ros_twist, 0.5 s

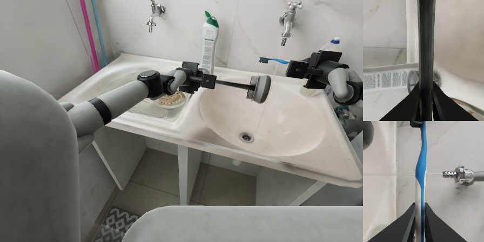R 591 -309 171, 95 18 -27, 29 -10 95, 10. L 649 -11 81, 61 -64 -47, -50 16 -85, 12. Base. Camera 62 61 457, 70 1 -72, 0 -100 -1

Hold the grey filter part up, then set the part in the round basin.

right_twist: {linear: {x: -0.028, y: -0.023, z: -0.025}, angular: {x: 0.00, y: 0.00, z: 0.01}}
right_gripper: {position: 0.000}
left_twist: {linear: {x: 0.000, y: 0.000, z: 0.000}, angular: {x: 0.00, y: 0.00, z: 0.00}}
left_gripper: {position: 0.000}
cmd_vel: {linear: {x: 0.000, y: 0.000}, angular: {z: 0.000}}
